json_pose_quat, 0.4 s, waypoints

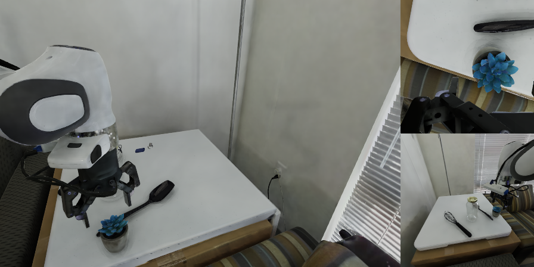R 528 -6 101, -2 -5 -100, 97 -24 0, 88. Camera 329 -352 486, 77 46 -44, 54 -84 5
{"arm": {"position": [0.528, -0.006, 0.101], "rotation": [0.016, 0.789, 0.614, -0.023], "gripper": 0.088}}

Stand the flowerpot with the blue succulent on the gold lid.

{"arm": {"position": [0.531, -0.010, 0.039], "rotation": [0.016, 0.789, 0.614, -0.024]}}
